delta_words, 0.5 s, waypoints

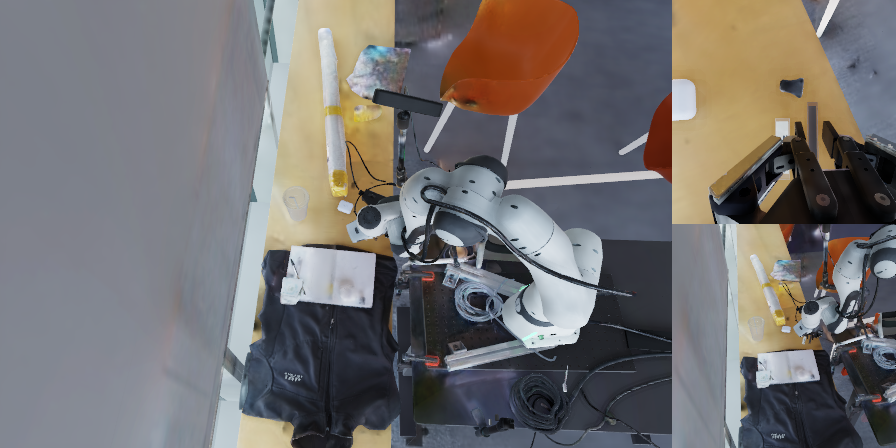R 153 1570 773, 17 92 35, 90 0 -43, 24. Camera 1590, 0 89 45, 100 0 0

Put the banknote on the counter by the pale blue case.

R left 38 up 43 near 56 tipnear 2 ccw 3 open 40
